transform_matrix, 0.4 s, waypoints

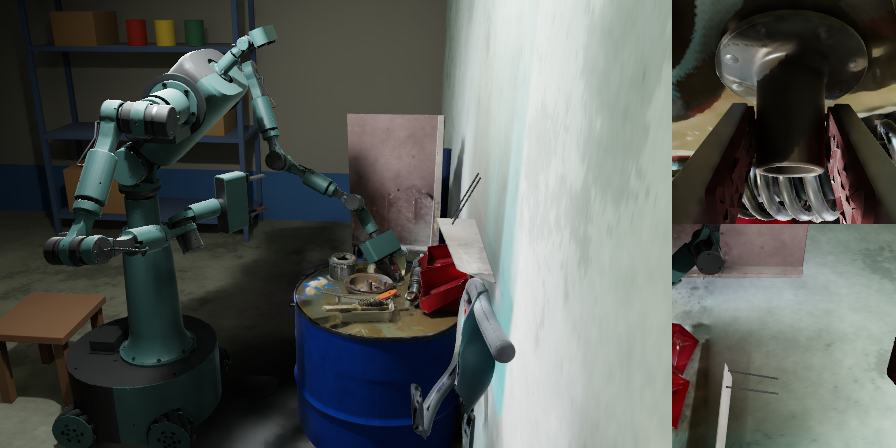R 198 -109 405, 56 83 0, -2 1 100, 85. L 584 201 33, 52 -33 -79, 55 84 0, 23. Camera 580 -1714 910, -10 93 -34, 99 10 0
right matrix: -0.826 -0.016 0.563 0.198 0.563 0.007 0.826 -0.109 -0.017 1.000 0.004 0.405; gripper: 0.085
left matrix: -0.659 0.547 0.516 0.584 0.433 0.837 -0.335 0.201 -0.615 0.002 -0.789 0.033; gripper: 0.023

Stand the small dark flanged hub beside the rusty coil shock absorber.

right matrix: -0.826 -0.017 0.563 0.198 0.563 0.007 0.826 -0.109 -0.018 1.000 0.003 0.405; gripper: 0.086
left matrix: -0.656 0.554 0.513 0.585 0.441 0.833 -0.335 0.201 -0.613 0.006 -0.790 0.031; gripper: 0.000
